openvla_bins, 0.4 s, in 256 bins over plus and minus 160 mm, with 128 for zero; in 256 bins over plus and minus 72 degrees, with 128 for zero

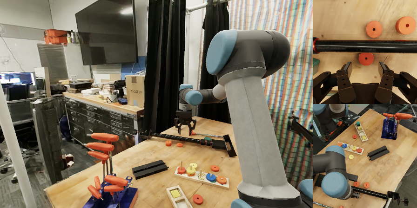R 180 180 960, 2 97 24, -95 -5 29, 52. Camera 465, -2 -97 -24

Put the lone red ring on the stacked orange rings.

128 147 133 128 128 128 156
